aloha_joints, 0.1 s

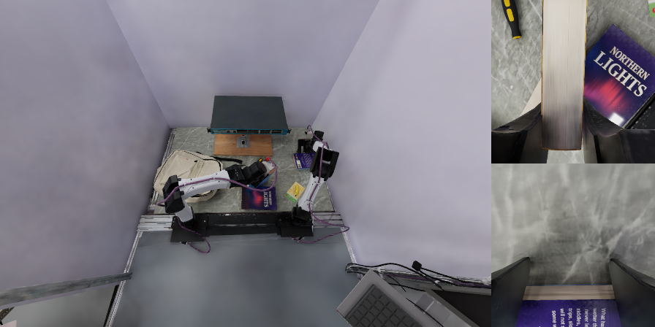R joints -21 129 92 -19 -14 -19, 503 -463 18, 60 3 -80, 5 -100 0, 79. L joints -69 94 83 -36 -16 -8, 189 -81 201, 48 -51 -71, -79 -60 -11, 26. Camera -180 12 975, 51 -3 -86, -2 -100 3
[-1.213, 1.644, 1.441, -0.628, -0.280, -0.137, 0.30, -0.363, 2.246, 1.598, -0.323, -0.241, -0.337, 0.90]

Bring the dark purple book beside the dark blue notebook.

[-1.311, 1.514, 1.350, -0.528, -0.359, 0.097, 0.00, -0.401, 2.129, 1.409, -0.320, -0.199, -0.304, 0.91]
